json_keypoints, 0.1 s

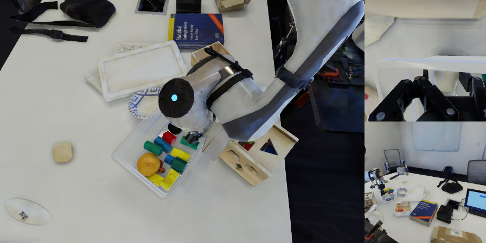R 499 252 39, -26 -29 -92, 57 72 -39, 54. Camera 557 542 647, 4 -45 -89, -100 -7 -1
{"arm": {"points": [530.1, 286.4, 150.1, 477.8, 225.2, 53.7, 520.3, 278.6, 25.1]}}

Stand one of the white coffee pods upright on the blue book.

{"arm": {"points": [533.5, 284.1, 138.4, 484.4, 221.5, 41.1, 526.1, 276.4, 13.2]}}
